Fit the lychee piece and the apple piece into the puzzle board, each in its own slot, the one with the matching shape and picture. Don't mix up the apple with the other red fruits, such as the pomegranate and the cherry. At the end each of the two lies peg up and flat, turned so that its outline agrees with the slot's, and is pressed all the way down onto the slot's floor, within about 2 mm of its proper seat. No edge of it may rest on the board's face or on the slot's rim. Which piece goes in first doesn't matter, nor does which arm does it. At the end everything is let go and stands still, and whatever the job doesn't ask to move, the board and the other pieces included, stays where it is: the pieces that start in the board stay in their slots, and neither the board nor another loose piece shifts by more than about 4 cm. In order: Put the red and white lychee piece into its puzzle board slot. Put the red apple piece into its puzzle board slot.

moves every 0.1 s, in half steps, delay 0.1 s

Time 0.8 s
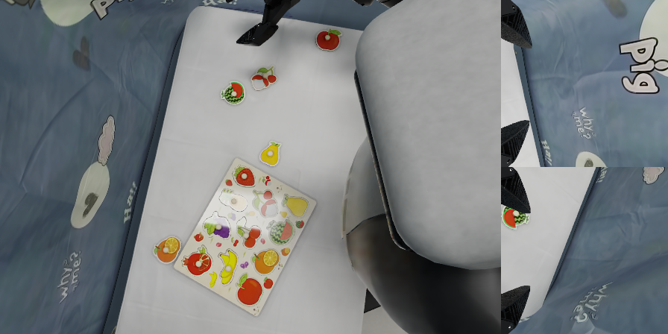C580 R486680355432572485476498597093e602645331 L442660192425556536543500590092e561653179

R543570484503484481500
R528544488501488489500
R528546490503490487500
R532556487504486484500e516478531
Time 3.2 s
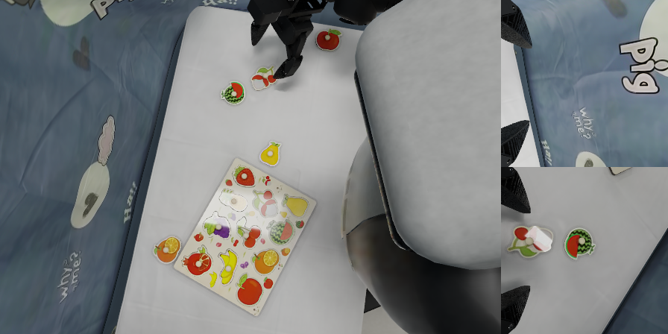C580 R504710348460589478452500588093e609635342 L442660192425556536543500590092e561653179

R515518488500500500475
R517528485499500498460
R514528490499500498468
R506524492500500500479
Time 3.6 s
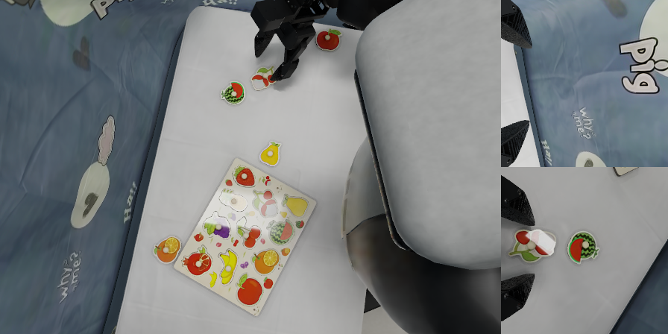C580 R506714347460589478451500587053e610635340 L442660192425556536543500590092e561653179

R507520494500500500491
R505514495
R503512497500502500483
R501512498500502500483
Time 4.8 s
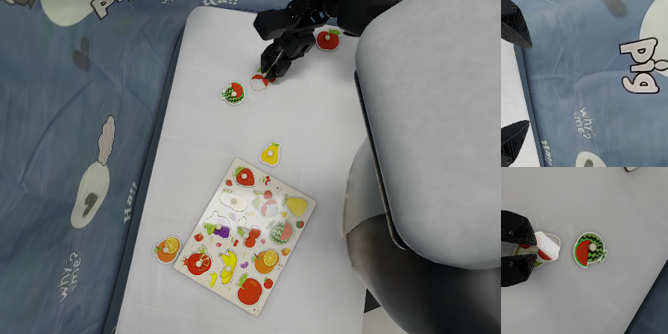C580 R507719346460589478452500588011e610636339 L442660192425556536543500590092e561653179

R499500498500500500489
R499500498500500500489
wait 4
R501482496500496500490
R500464492500492500490
R498462469500480500490
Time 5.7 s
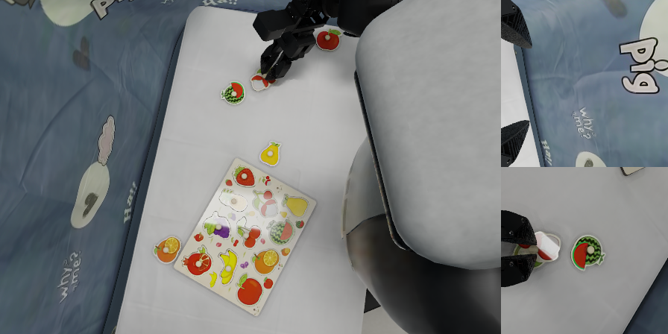C580 R507716344461589477449500586011e610635340 L442660192425556536543500590092e561653179

R498468447500468500490
R500482454500476500490
R500490452500476500490
R500492438500468500490
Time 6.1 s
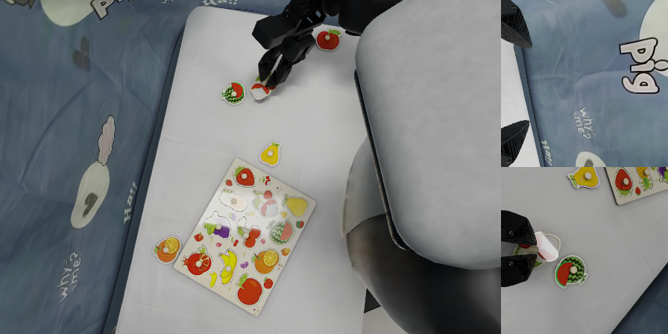C580 R507712335466589471435500576011e609633345 L442660192425556536543500590092e561653179

R498490447500474500490
R498492447500474500490
R498494436500468500490
R498494445500474500490
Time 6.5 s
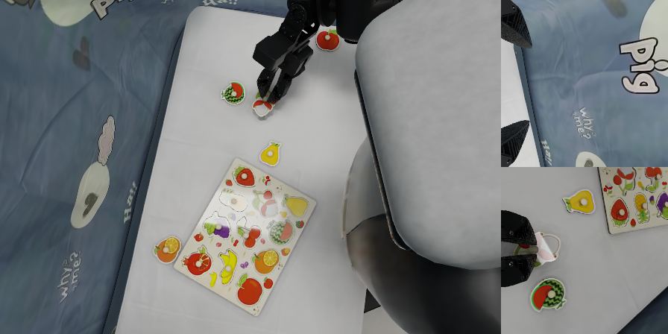C580 R507710323473589464421500561011e606632351 L442660192425556536543500590092e561653179

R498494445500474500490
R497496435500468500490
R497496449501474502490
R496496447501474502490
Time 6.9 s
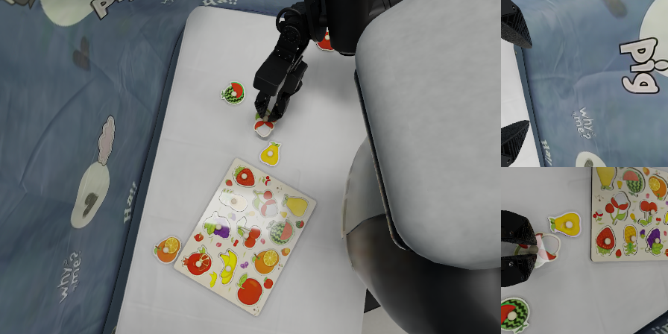C580 R507710312479589460411500546011e599633355 L442660192425556536543500590092e561653179

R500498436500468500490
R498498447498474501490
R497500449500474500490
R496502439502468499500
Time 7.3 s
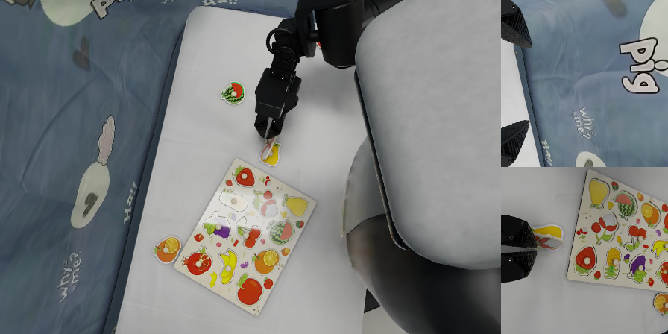C580 R507710301487589457404500528000e592635357 L442660192425556536543500590092e561653179

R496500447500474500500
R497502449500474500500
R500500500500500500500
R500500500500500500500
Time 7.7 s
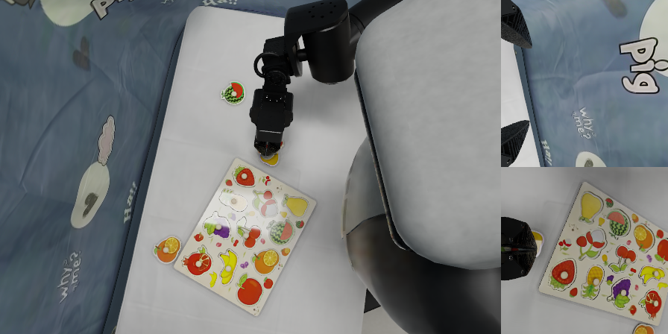C580 R506709292493589455401500515000e585638358 L442660192425556536543500590092e561653179

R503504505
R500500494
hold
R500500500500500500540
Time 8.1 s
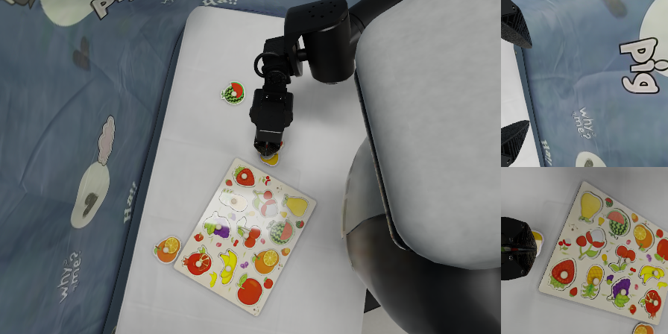C580 R506710293494589456401500514000e585638358 L442660192425556536543500590092e561653179

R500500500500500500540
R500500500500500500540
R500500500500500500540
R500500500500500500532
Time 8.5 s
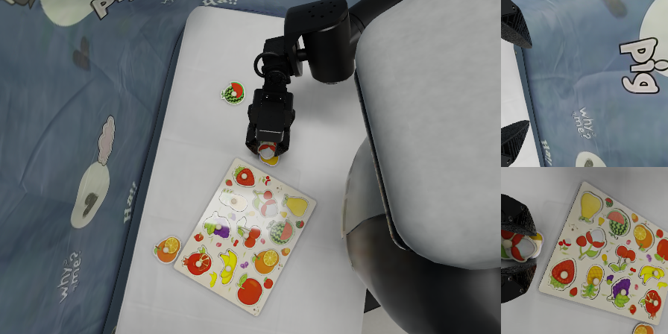C580 R506710293494589456401500514048e585638358 L442660192425556536543500590092e561653179

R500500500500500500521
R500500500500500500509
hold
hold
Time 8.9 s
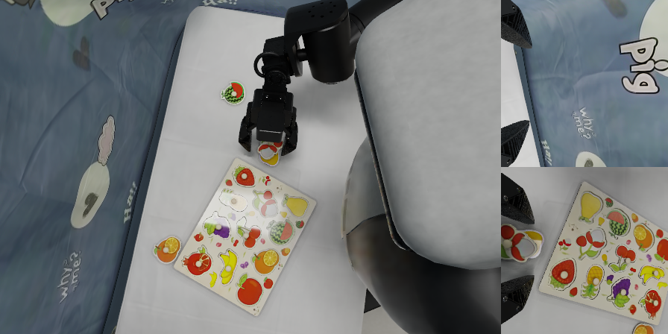C580 R506710293494589456401500514069e585638358 L442660192425556536543500590092e561653179

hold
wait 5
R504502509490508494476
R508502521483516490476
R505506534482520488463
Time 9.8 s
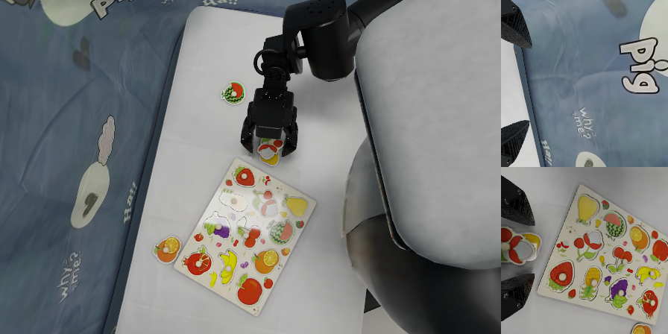C580 R508710294495586450402505518052e587637358 L442660192425556536543500590092e561653179

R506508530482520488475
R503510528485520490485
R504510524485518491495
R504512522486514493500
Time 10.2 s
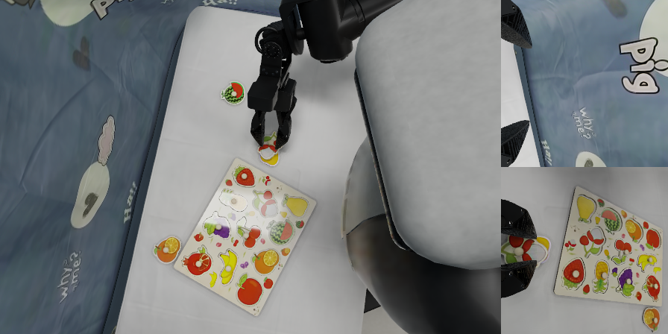C580 R509711298495580440405515529028e591636356 L442660192425556536543500590092e561653179

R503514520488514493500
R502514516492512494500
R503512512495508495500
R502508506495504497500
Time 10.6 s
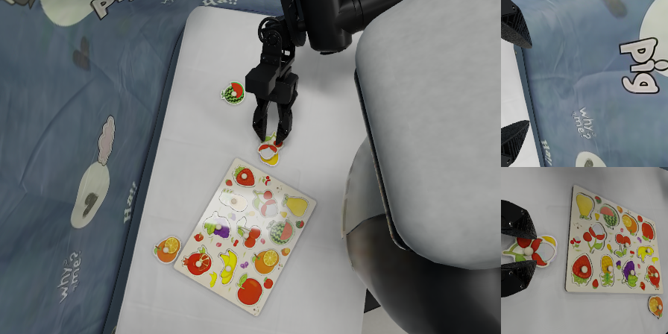C580 R510714301494576435408521534028e594636355 L442660192425556536543500590092e561653179

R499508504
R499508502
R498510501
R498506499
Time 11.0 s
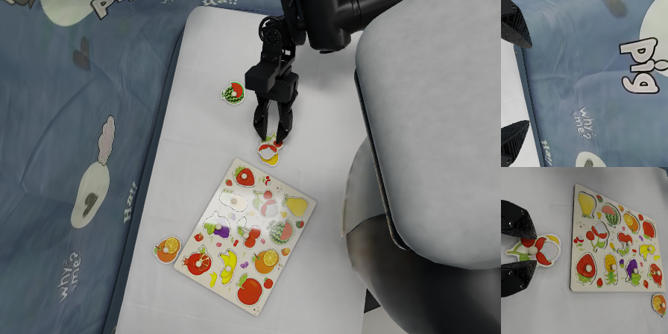C580 R510716302494575434409523534028e594637354 L442660192425556536543500590092e561653179

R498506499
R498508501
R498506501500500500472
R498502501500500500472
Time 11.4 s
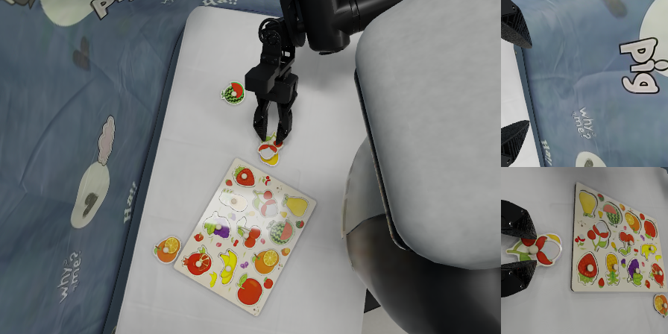C580 R510717302494575434409523534019e593637354 L442660192425556536543500590092e561653179

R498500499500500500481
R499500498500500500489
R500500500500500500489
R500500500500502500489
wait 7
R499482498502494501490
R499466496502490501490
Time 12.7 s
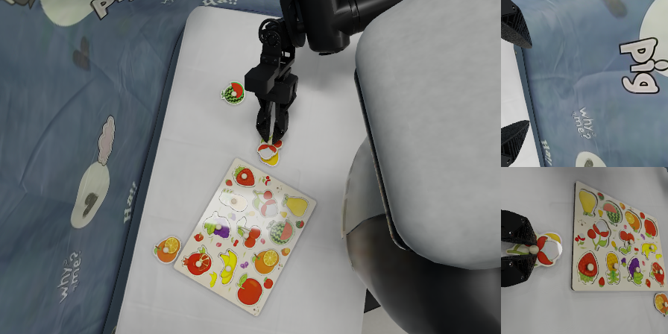C580 R510716301494575435409523534012e592637355 L442660192425556536543500590092e561653179

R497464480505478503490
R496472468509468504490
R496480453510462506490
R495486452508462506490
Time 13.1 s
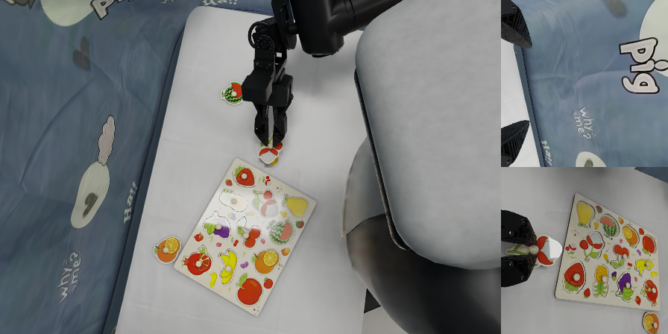C580 R509710296504579439403519517012e586638357 L442660192425556536543500590092e561653179

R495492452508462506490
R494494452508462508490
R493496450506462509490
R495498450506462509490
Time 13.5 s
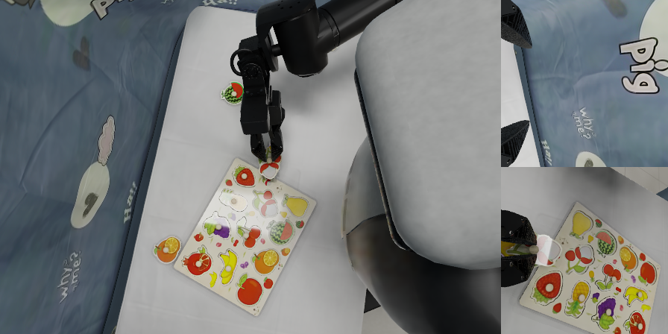C580 R508709286516583446401514492012e574641357 L442660192425556536543500590092e561653179

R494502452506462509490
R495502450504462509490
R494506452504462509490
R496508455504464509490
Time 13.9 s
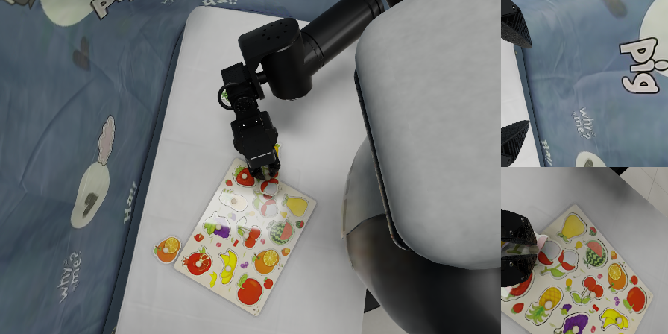C580 R507709277523586455406508467012e564644354 L442660192425556536543500590092e561653179

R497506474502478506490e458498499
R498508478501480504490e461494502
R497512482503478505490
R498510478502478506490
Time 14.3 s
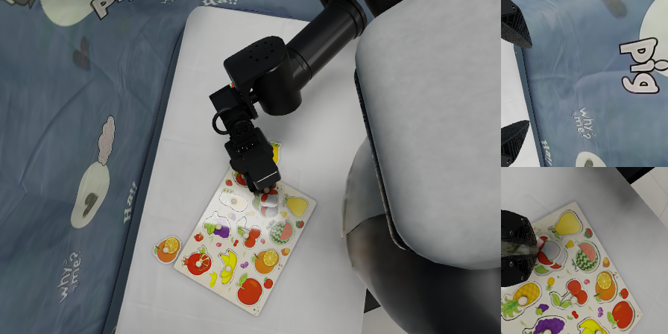C580 R506711271527587459412504452012e556645352 L442660192425556536543500590092e561653179

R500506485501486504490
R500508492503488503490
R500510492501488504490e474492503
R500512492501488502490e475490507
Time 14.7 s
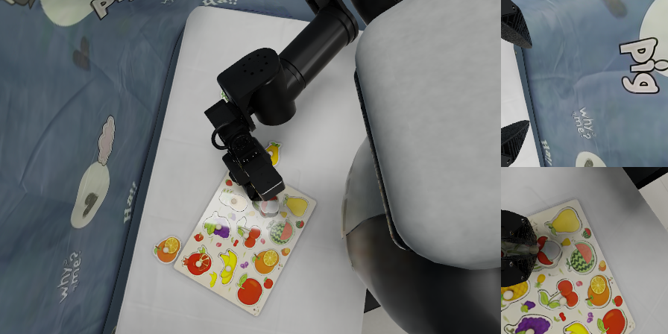C580 R506712267527588462417501444012e552645350 L442660192425556536543500590092e561653179

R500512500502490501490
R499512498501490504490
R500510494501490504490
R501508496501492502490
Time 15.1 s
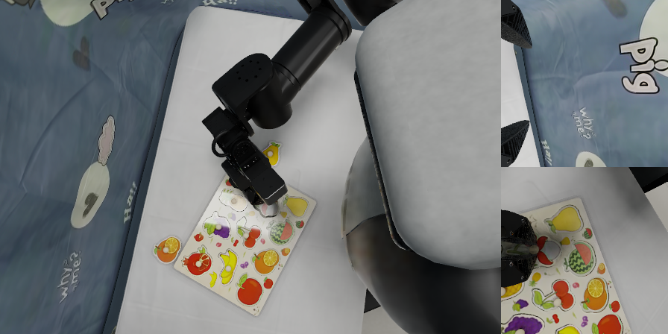C580 R506714267528589464421500439012e549644350 L442660192425556536543500590092e561653179

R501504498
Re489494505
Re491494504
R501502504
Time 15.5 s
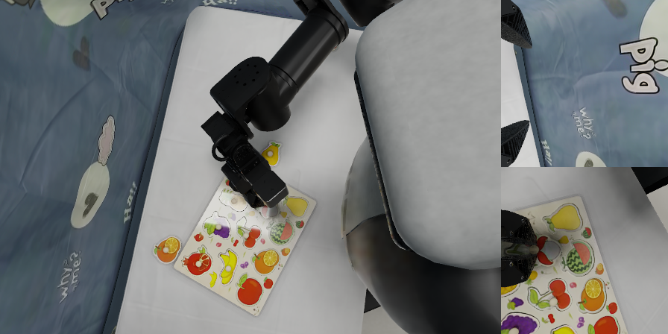C580 R506715266528589464422500437012e548644350 L442660192425556536543500590092e561653179

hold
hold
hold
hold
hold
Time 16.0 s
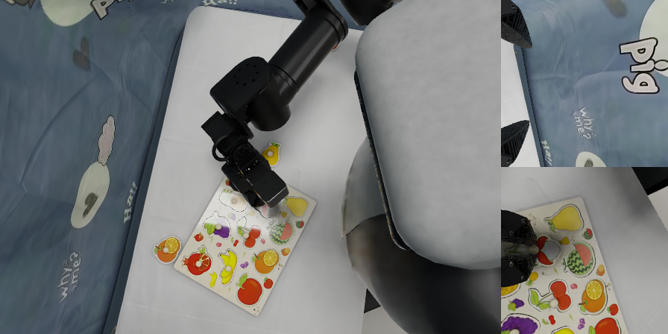C580 R506715266529589465422500437012e547644350 L442660192425556536543500590092e561653179

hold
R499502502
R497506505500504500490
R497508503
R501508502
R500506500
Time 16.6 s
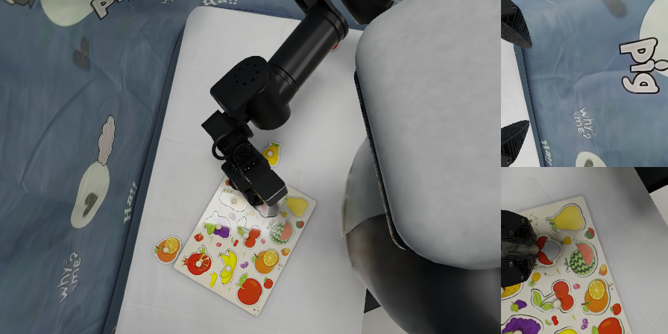C580 R506716267528589464421500438012e547643350 L442660192425556536543500590092e561653179

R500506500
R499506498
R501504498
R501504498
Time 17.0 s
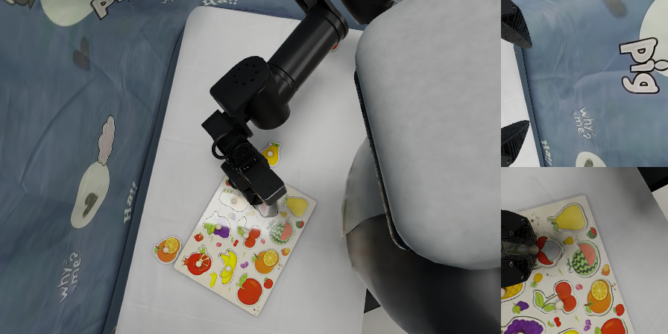C580 R505717268528589465421500439012e547643350 L442660192425556536543500590092e561653179

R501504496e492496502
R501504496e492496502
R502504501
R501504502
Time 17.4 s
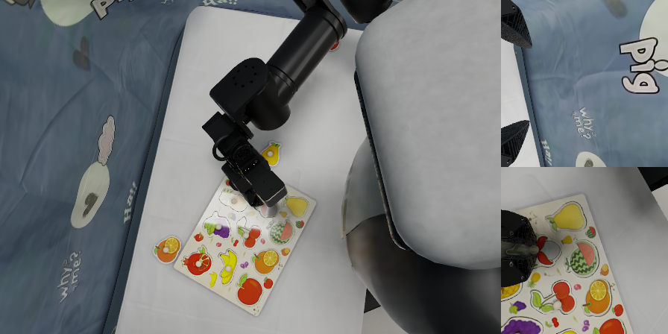C580 R506718267528589464421500438012e547643351 L442660192425556536543500590092e561653179

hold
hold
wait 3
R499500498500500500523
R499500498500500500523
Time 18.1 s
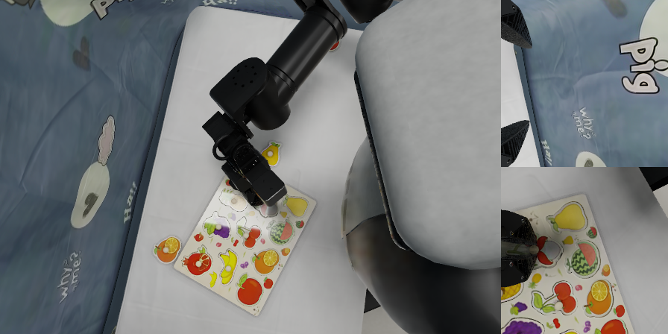C580 R506718267528589464421500438014e547643351 L442660192425556536543500590092e561653179

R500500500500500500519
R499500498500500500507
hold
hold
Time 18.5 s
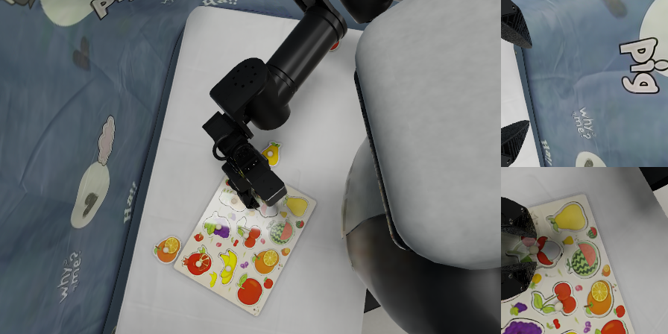C580 R506718267528589464421500438033e547643351 L442660192425556536543500590092e561653179

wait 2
R501482504500502500500
R502466508500506500500
R511466534498516499500
R524476558498524499500
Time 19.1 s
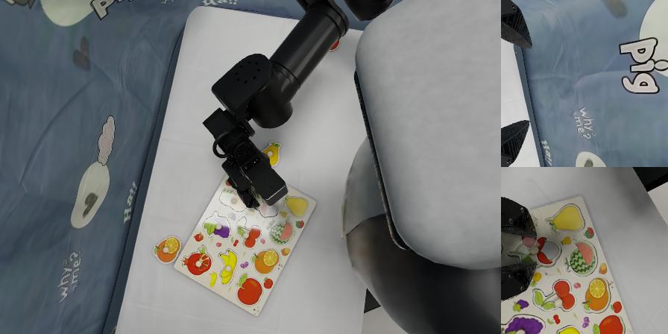C580 R507713269526589462418500442033e550641354 L442660192425556536543500590092e561653179

R522488552499520498500
R523488548498520499500
R526490557498526499500
R528494565499526498500
